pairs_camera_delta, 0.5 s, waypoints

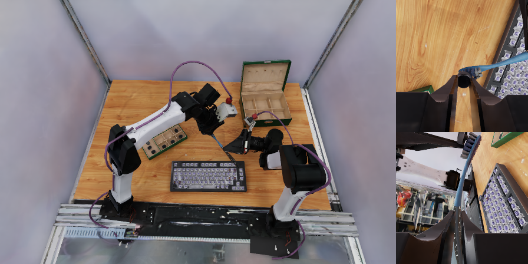R 116 64 895, -98 -16 11, 7 22 97, 9. L 54 -5 911, 52 31 80, 26 83 -49, 14. Camera 954, -3 -51 -86

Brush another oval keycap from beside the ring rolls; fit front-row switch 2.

R: position x=-2 y=+1 z=-1 rotation rx=+0.4 ry=-0.3 rz=-0.4 grip=-9 | L: position x=-2 y=-4 z=+1 rotation rx=+3.5 ry=+2.1 rz=+5.2 grip=-14
